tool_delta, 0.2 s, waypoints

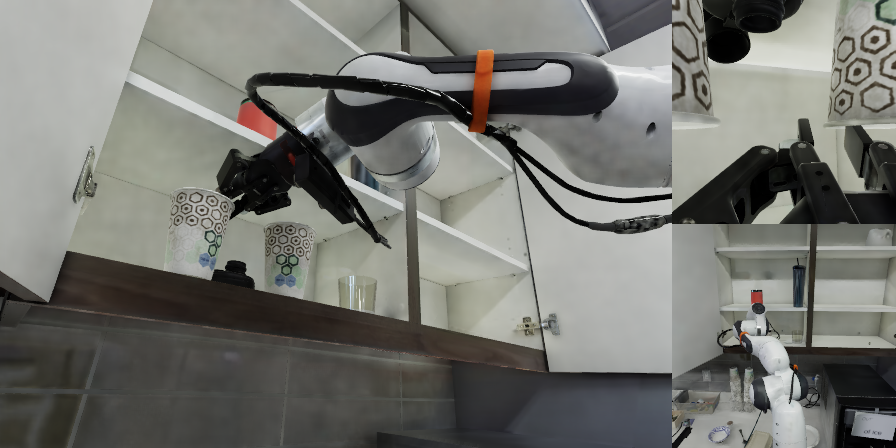R -184 -243 521, -80 44 40, -46 -3 -89, 29. Camera 542, -2 -40 92, 100 -4 0

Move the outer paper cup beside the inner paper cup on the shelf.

R490501469500500501499
